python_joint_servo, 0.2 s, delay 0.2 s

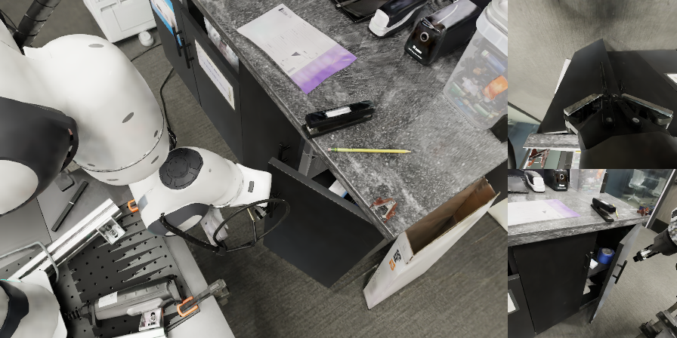R joints 0 36 2 -143 3 206 -4, 546 11 -88, 46 0 -89, -3 100 -1, 0. Camera 367 -263 706, 22 39 -89, 87 -49 0
arm.servo_j([0.002, 0.624, 0.038, -2.490, 0.061, 3.603, -0.071])
arm.gripper.move(0.000)

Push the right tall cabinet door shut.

arm.servo_j([-0.076, 0.713, 0.036, -2.359, 0.036, 3.617, -0.047])
